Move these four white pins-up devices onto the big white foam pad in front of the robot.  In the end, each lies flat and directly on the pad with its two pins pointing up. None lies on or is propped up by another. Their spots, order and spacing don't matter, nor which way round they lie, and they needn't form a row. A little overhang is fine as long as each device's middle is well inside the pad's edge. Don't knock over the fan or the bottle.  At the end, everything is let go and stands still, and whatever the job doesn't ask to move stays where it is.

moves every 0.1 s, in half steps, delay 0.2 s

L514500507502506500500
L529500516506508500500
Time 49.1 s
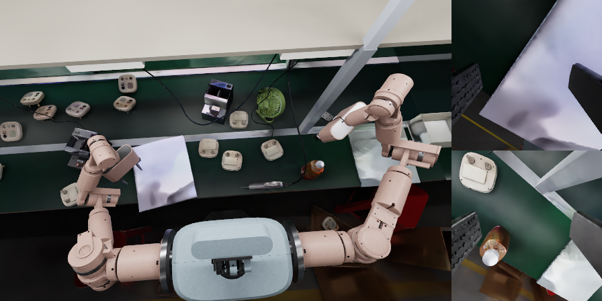C571 R600709346498596526574484565082e646682316 L393762313500599489565508575082e363728285

L566500530512520501500e514478527
L593498544516532501500e528472540
L613492549518538503500
L629488550520540505500
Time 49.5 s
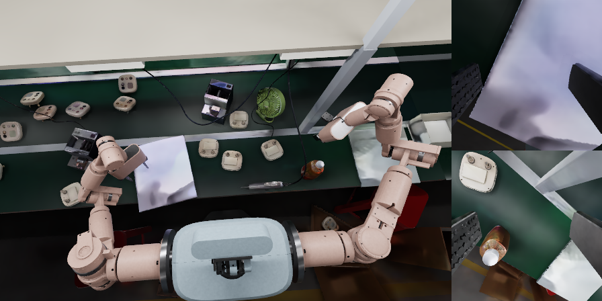C571 R600709346498596526574484565082e646682316 L404761319497600497576504565082e369725290

L639484547520542505500
L638482543520540505500e593466554
L638482541520540505500e595464548
L642482539520540505500
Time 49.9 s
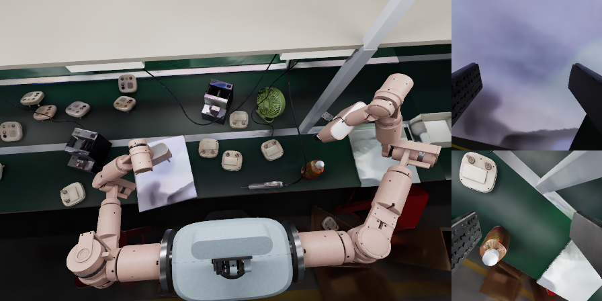C571 R600709346498596526574484565082e646682316 L431759329494599512592500540082e385720300

L642482537520538503500
L640482537520538503500
L630482532520536501500
L618484528518532499500
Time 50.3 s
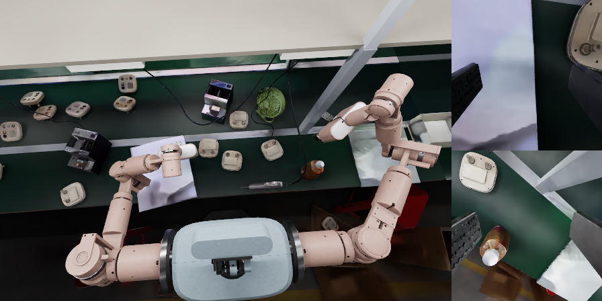C571 R600709346498596526574484565082e646682316 L460755337496596527599501511082e403713307

L585488519514520499500
L551492511508510501500
L526496506504506500500
L510498503
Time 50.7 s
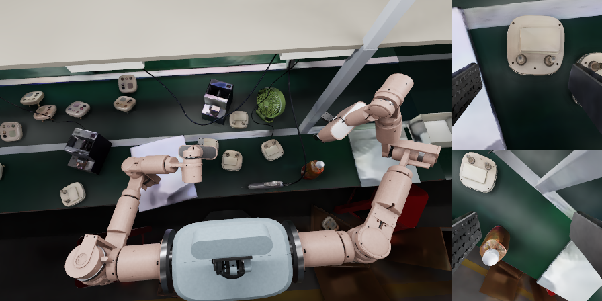C571 R600709346498596526574484565082e646682316 L477753341501593537600501494082e414709309

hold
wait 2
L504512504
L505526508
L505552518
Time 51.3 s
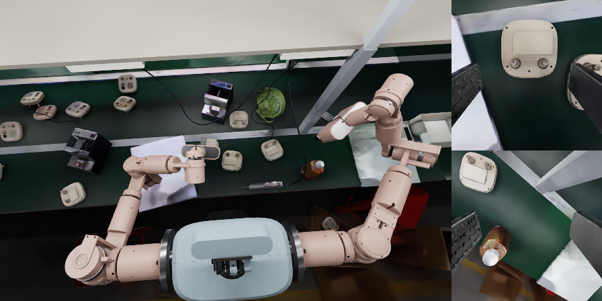C571 R600709346498596526574484565082e646682316 L479753342502593538600501493082e415709309

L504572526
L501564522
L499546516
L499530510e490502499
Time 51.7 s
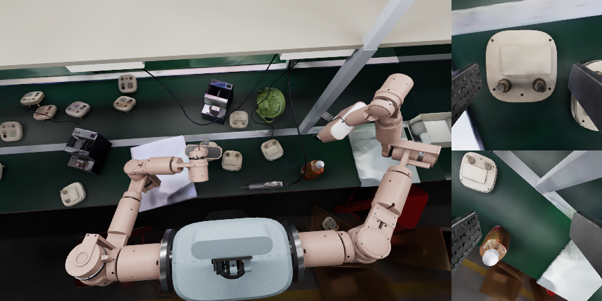C571 R600709346498596526574484565082e646682316 L480765346502593537600501493082e414713308

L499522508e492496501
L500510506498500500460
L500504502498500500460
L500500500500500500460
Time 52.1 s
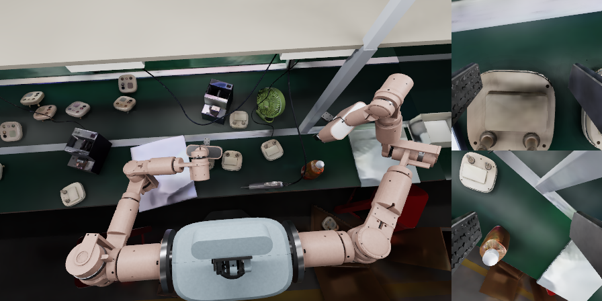C571 R600709346498596526574484565082e646682316 L480770348502593537600501492059e413714307

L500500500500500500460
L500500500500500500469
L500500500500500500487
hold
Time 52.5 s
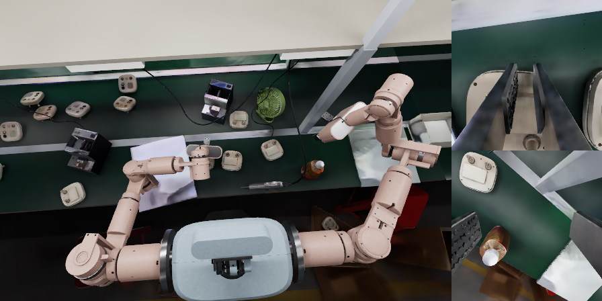C571 R600709346498596526574484565082e646682316 L480770348502593537600501492000e413714307

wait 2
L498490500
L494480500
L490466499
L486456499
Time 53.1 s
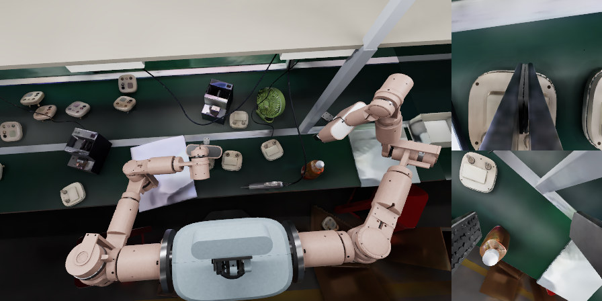C571 R600709346498596526574484565082e646682316 L480768348502593537600501492000e413713308

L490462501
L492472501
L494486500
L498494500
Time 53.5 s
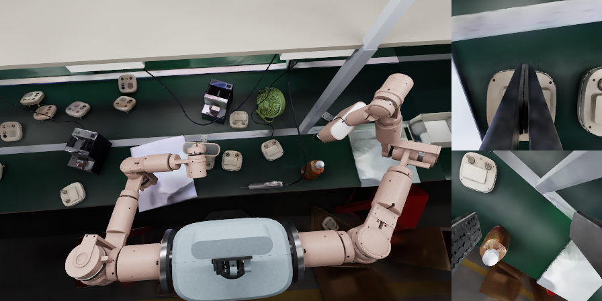C571 R600709346498596526574484565082e646682316 L478761348502593537600501492000e412710309

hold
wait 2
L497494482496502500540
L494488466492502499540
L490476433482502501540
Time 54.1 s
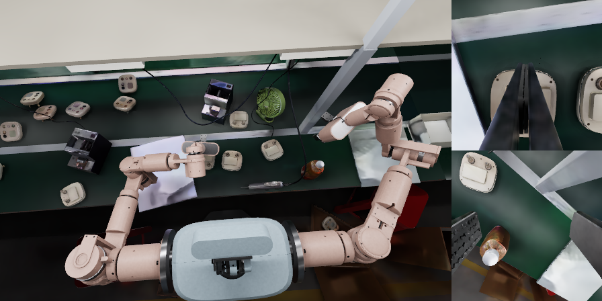C571 R600708346498596526574484565082e646682316 L477760346502593536600501492020e411709310

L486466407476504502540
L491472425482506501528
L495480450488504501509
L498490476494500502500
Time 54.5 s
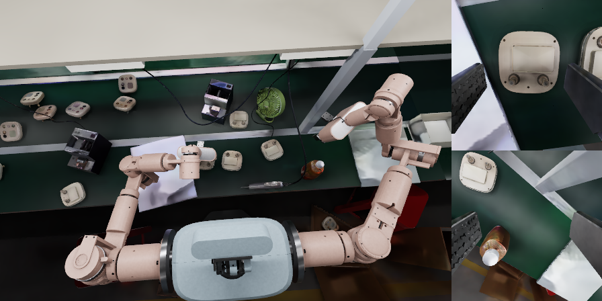C571 R600708346498596526574484565082e646682316 L474755331502597523599500489081e412707310

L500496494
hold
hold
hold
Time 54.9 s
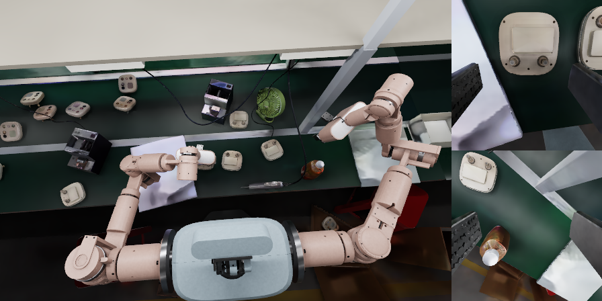C571 R600708346498596526574484565082e646682316 L474753328501598520599501489082e413708310

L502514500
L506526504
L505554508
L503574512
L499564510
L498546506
